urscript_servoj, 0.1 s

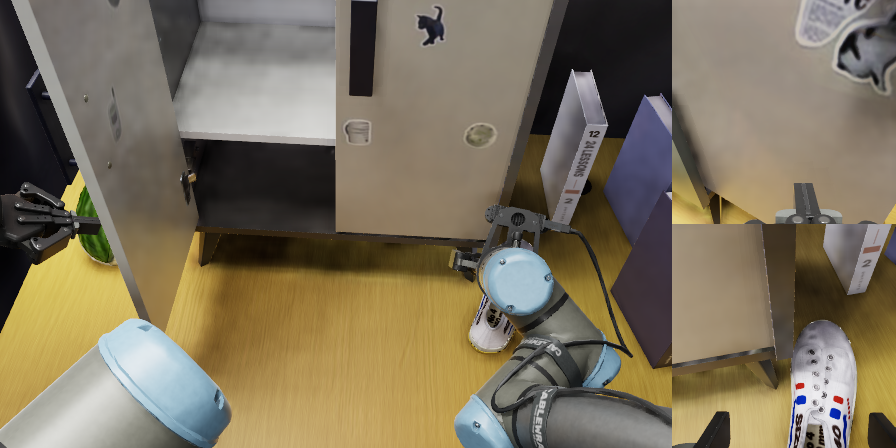R joints -43 -81 -143 -21 56 52, 478 -262 164, 66 -14 -74, -22 -97 -2, 87. L joints -34 -65 -117 -126 41 136, 380 321 348, 38 -78 -50, -90 -44 0, 0. Camera -198 -33 1039, 65 3 -76, 4 -100 0
servoj([-0.7514, -1.4067, -2.4999, -0.3665, 0.9844, 0.9091]) # right
rq_move(2) # right
servoj([-0.6009, -1.1376, -2.0349, -2.1964, 0.7195, 2.3720]) # left
rq_move(255) # left

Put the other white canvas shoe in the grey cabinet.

servoj([-0.8293, -1.5438, -2.5124, -0.2666, 1.0021, 0.9355]) # right
rq_move(0) # right
